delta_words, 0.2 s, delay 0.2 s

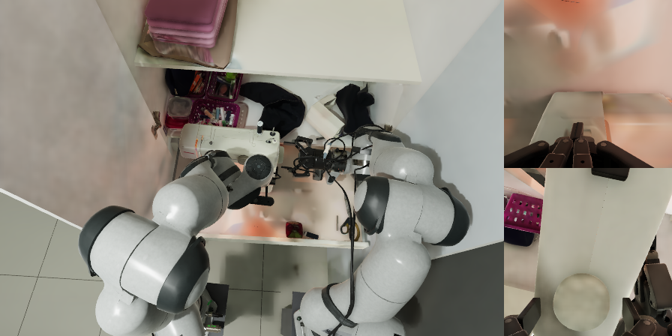R 128 964 505, -99 -1 12, -12 21 -97, 89. L 42 1048 433, 3 96 27, -99 0 11, 0. Camera 1168, 2 91 42, 100 -2 0

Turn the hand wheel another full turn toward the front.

R near 2 tipnear 42 ccw 2 tipleft 4 open 1 L left 2 down 13 away 8 tipaway 1 close 1
